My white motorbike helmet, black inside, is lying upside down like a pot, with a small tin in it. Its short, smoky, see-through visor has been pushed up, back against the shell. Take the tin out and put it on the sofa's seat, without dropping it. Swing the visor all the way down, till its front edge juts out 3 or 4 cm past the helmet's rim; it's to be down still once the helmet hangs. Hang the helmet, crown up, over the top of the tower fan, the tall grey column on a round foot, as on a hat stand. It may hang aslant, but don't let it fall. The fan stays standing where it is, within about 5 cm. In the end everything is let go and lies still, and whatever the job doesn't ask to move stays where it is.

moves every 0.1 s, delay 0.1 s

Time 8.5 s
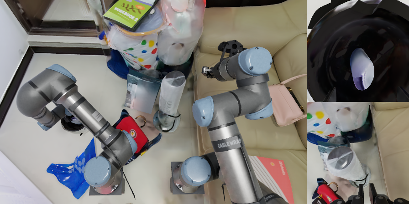C561 R561663373492586550598516488010 L349831399500600500510500401087

R502497485501510511493 L496523500
R502497484501511512500 L496524500
R502497483501512512500 L497524500
R502497482501512513500 L497524500
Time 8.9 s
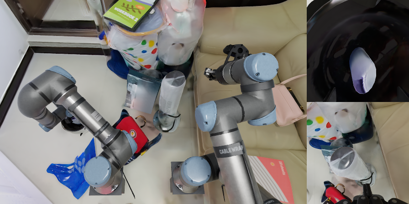C561 R562662370489585552595524480000 L348837399500600500510500401087

R502497484500511511500 L498521500
R503497483501512512500 L498522500
R503497483501512513500 L499522500
R503497481501513514500 L499523500
